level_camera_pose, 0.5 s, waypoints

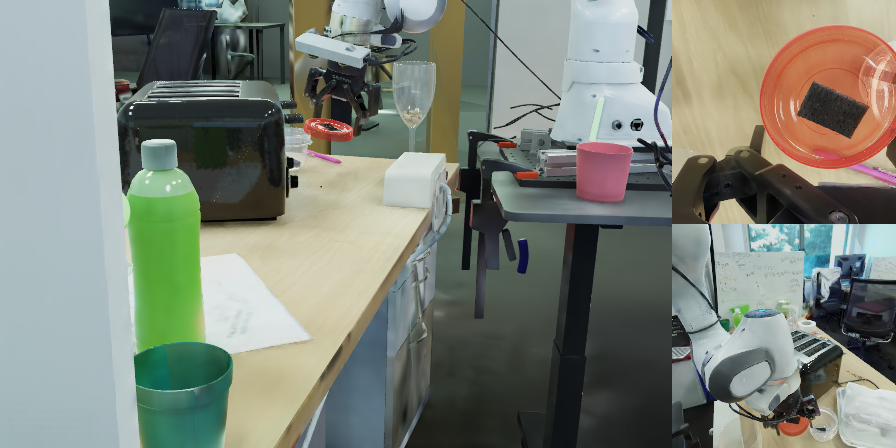R 1 262 1467, -17 98 9, -85 -19 49, 87. Camera 344, 0 29 96, 100 0 0
R500566617483598509415481549087

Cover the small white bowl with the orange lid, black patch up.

R494566621483598509414481548067
